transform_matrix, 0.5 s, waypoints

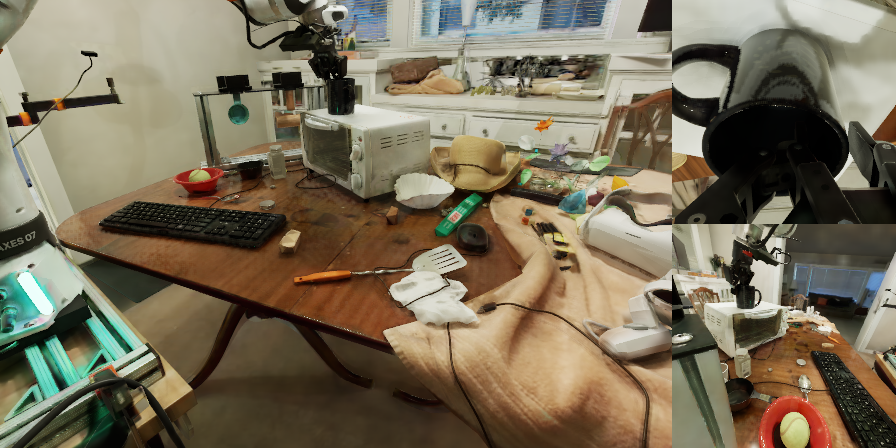R 834 100 274, 34 -1 -94, 2 100 -1, 35. Camera 2 -665 378, 65 61 -45, 67 -74 -4
matrix: -0.940 0.015 0.340 0.834 0.012 1.000 -0.012 0.100 -0.340 -0.007 -0.940 0.274; gripper: 0.035

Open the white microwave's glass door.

matrix: -0.938 0.033 0.346 0.809 0.037 0.999 0.005 0.093 -0.345 0.017 -0.938 0.313
